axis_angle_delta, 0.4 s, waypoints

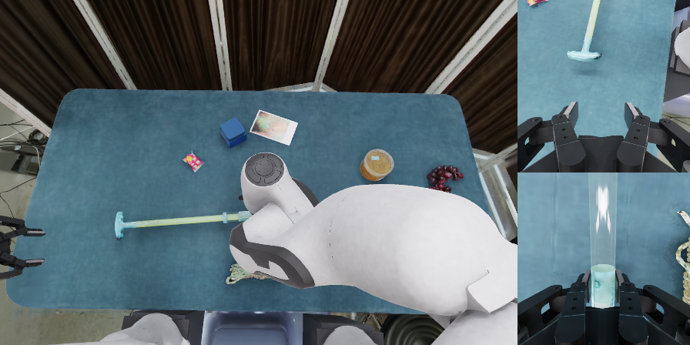R 339 -6 58, -2 -1 -100, -99 -14 2, 25. L 205 507 164, 14 -48 -87, -96 -28 0, 55. Camera 153 -2 864, 36 1 -93, 6 -100 1

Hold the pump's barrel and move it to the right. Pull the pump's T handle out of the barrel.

right position: 6.4 -11.5 0.3; rotation: 0.05 -0.14 -0.99 5.5; gripper: 0.0
left position: -0.2 -0.1 0.0; rotation: -0.07 0.94 -0.34 0.5; gripper: 5.5
